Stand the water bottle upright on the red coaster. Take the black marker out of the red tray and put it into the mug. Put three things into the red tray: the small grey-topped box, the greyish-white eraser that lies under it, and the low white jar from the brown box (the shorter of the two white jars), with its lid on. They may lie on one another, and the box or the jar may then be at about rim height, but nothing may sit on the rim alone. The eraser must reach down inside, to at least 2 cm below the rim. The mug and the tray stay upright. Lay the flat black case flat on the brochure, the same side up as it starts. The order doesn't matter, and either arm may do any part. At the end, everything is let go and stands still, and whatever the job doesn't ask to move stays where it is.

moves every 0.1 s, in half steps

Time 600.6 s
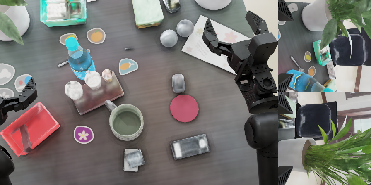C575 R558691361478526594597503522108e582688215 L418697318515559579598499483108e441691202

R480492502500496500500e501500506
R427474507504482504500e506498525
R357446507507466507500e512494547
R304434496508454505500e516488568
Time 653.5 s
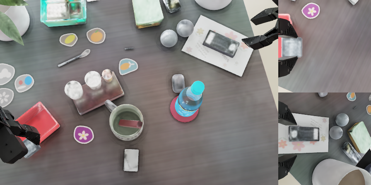C575 R582715356456587522545500589068e618654255 L423719272514598484422500438040e383629218

L461512557500492502490e513528533
L466524547500492500490e515532532
L472540542500492498490
L482552524
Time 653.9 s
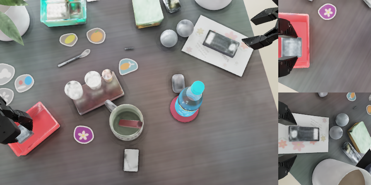C575 R582715356456587522545500589068e618654255 L417723281514598484425500434040e386633224

L493552509
L498544498
L500536498
L500532498
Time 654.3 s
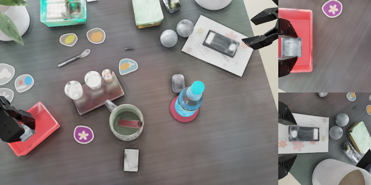C575 R582715356456587522545500589068e618654255 L416732283514598485425501434040e388637227

L500528496
L500522496
L500518498
L500514498
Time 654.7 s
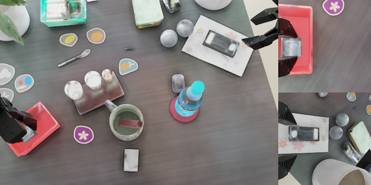C575 R582715356456587522545500589068e618654255 L416735283514598485425500433040e389638228

L502514498
L502514496
L502516496
L500516498
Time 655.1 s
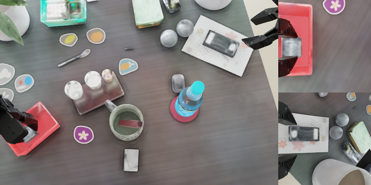C575 R582715356456587522545500589068e618654255 L416738283514598485425500433040e389639229

L500510498498500500514
L500506496498500500513
L500504496500500500511
L502504496
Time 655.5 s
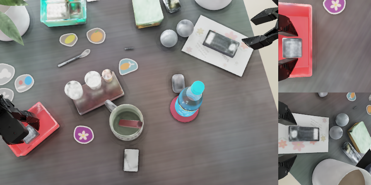C575 R582715356456587522545500589068e618654255 L416738283514598485425501433051e389639229

L500504496
hold
hold
hold
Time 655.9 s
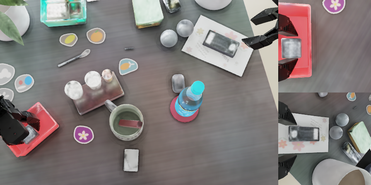C575 R582715356456587522545500589068e618654255 L416738282514598485425500433052e389639229

hold
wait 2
L500486500
L500472500
L502450504
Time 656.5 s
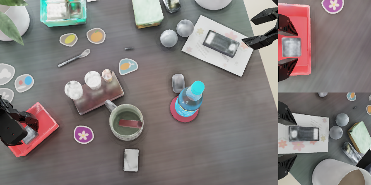C575 R582715356456587522545500589068e618654255 L416735281514598484425500433052e388638227

L506434505502502500500
L524428502504508500500
L540430498504512500500
L557446493506516501500
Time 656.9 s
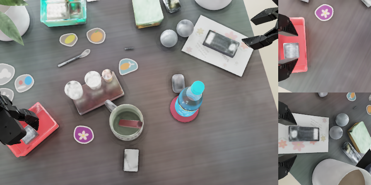C575 R582715356456587522545500589068e618654255 L421722281512598484422500438052e386634224

L563460490506518501500
L557468487504518500500
L559474489506518501507
L565478488506518503507
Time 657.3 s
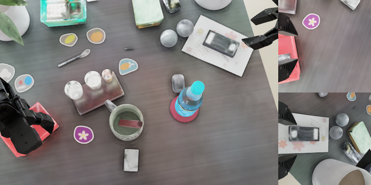C575 R582715356456587522545500589068e618654255 L433717278509599486415501448055e386633224

L570478484506518501505
L572482484506520501505e509518511
L570488484506520501500e512522517
L574492483506520499500
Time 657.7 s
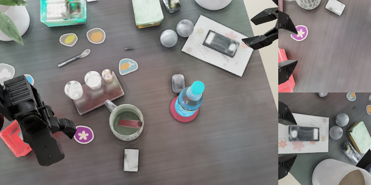C575 R582715356456587522545500589069e618654255 L447714275507599489409502459061e388636227

L570494484506520501500
L574496483504520500500
L572498478504520502500
L570500480504520502505
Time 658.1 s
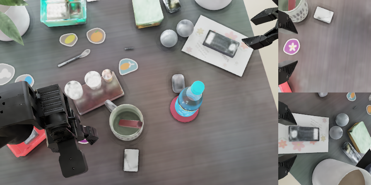C575 R582715356456587522545500589069e618654255 L461714272504600492404502472062e392640233

L572504478504520500505
L570506480504518500500
L568510478504520500500
L570512480506520501500
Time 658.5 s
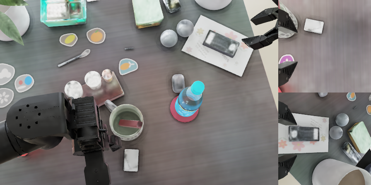C575 R582715356456587522545500589069e618654255 L475716268502600496401502485066e399645241

L566514478504518502500
L540506484500512500500
L531506489502510500500e520494526
L535510491504510500500e525492532
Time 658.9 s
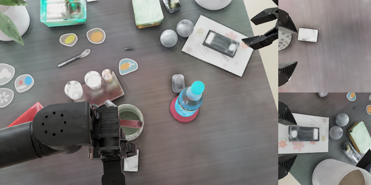C575 R582715356456587522545500589069e618654255 L483718266501600497400501493066e404648246

L537508489502512500500
L531508491502508502500
L524506496502506502500
L512504495e509488517
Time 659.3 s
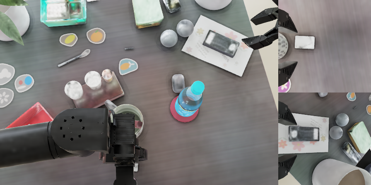C575 R582715356456587522545500589069e618654255 L490720264501600499400501500066e409649251

L508502499502504500500e507482517
L510500499
L514502495500504500500
L514502495500504500500
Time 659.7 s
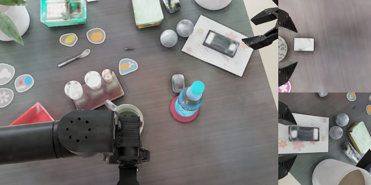C575 R582715356456587522545500589069e618654255 L492720263500600499400500502066e411647253

L512502497e510488517
L512502497502504500500e510484517
L508500501
L504500498
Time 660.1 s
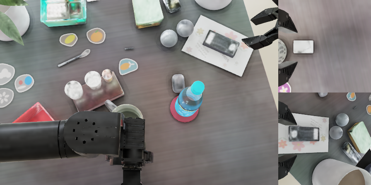C575 R582715356456587522545500589069e618654255 L494721263500600500400500504066e413646255

hold
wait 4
L502512500
L502526500
L498546498
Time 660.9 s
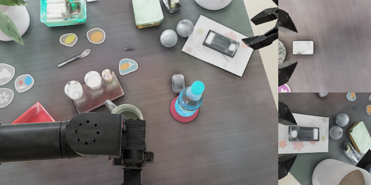C575 R582715356456587522545500589069e618654255 L494725263501600501400501504066e413647255

L498560498
L496566496
L496566496
L496554496
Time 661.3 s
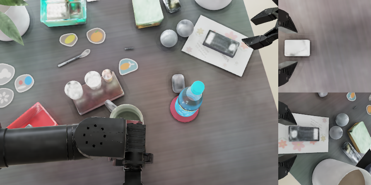C575 R582715356456587522545500589069e618654255 L494736264501600501400501504066e415651254

L496540496
L498526498
L498518498
L498510500498500502460
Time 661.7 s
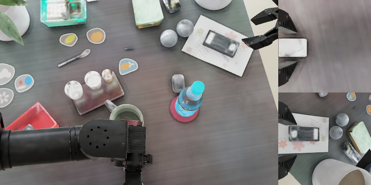C575 R582715356456587522545500589069e618654255 L494742263500600500400500504061e416653254

L498504500498500502460
L498502500500500500460
L498500500500500500461
L498500500500500500461
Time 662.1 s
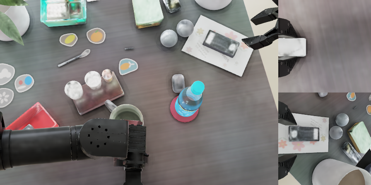C575 R582715356456587522545500589069e618654255 L494742263500600500400500504040e417653254

L498500500500500500461
L498490500
L498480500
L502464502
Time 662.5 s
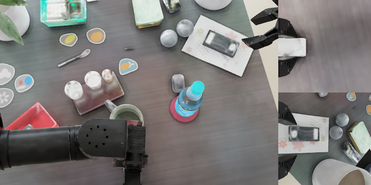C575 R582715356456587522545500589069e618654255 L494740262500600499400500504040e416652254

L502454504
L503460506
L501470506e494496497
L500482504
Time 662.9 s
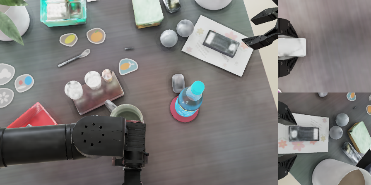C575 R582715356456587522545500589069e618654255 L494733263500600500400500504040e415650254

L502494500
hold
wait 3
L485494493500496500490
L469490483500490500490
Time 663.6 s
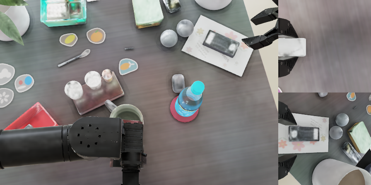C575 R582715356456587522545500589069e618654255 L492732262500600500400500502040e412650252

L452486474500486500490
L445482467500486500490
L451484469500488500490
L453484470500488500490
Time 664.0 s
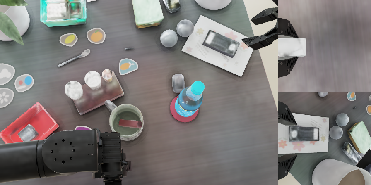C575 R582715356456587522545500589069e618654255 L481729256500600500400500492040e401647243

L445482469500486500490
L441482468500484500490
L462488480500490498490
L459488486500490498490
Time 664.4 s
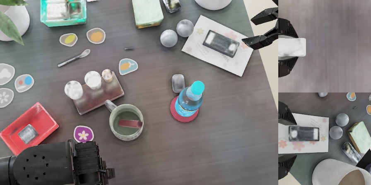C575 R582715356456587522545500589069e618654255 L470726251500600500401500483040e392642232

L443486489500486500490
L433484490500482500490
L434484500500484500490
L431486508500484500490
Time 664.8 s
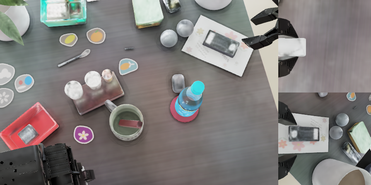C575 R582715356456587522545500589069e618654255 L457723249500600499404500472040e385634220

L430488516502484500490
L453494514502488500490
L456494518502488500490
L442492523500486500490
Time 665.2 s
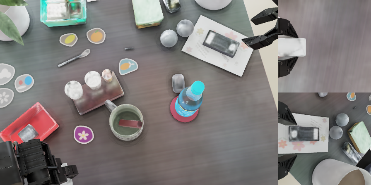C575 R582715356456587522545500589069e618654255 L446721251500600499407500463040e382628211

L429492530502482500490
L454494522502488500490
L459496528500488502490
L450498542500486500490
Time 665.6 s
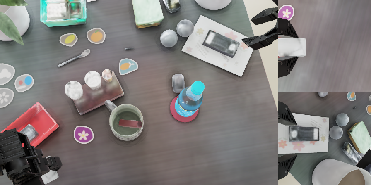C575 R582715356456587522545500589069e618654255 L436720256501600499411500455040e381625207

L439498553502482500490
L445500557502482502490
L452502562502482502490
L458502562502484500490
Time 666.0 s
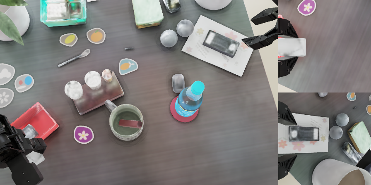C575 R582715356456587522545500589069e618654255 L426720266500600499416500445040e381625208

L470500543500490500490
L472508544500490500490
L465514555500486500490
L467512551502486500490
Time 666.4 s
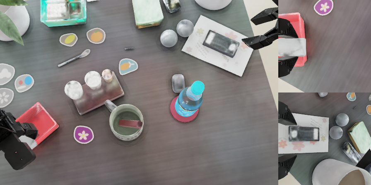C575 R582715356456587522545500589069e618654255 L419722277500600499422499437040e382627214

L476524538502490500490e506524519
L486534527500494500490e508528519
L491534515498494498490
L495528510
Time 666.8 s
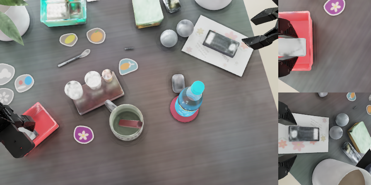C575 R582715356456587522545500589069e618654255 L416727281500600499425500434040e383631217

L495526506
L500524500
L500522498
L500518500
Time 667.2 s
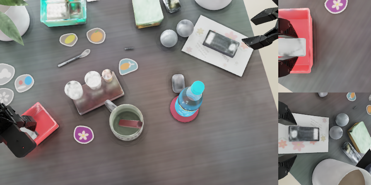C575 R582715356456587522545500589069e618654255 L415731282500600500425500434040e384632218

L500512500
L500512500
L500514500
L500516500
